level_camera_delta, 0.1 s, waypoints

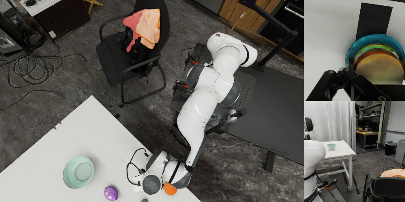R -1 1043 -74, 0 100 0, 83 0 -56, 71. Camera 1062, 0 94 35, 100 0 0

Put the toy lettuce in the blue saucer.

R501500501499500499511
